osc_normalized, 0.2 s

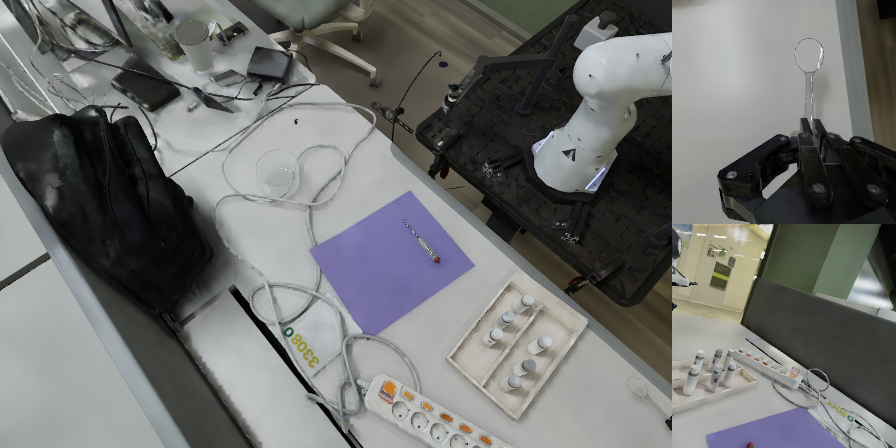R 328 491 63, -5 -34 -94, -99 15 -1, 10. Camera 835 95 983, -29 -35 -89, -75 66 -1

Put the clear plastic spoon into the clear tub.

[0.002, -0.001, 0.000, 0.000, 0.000, 0.000, 0.99]
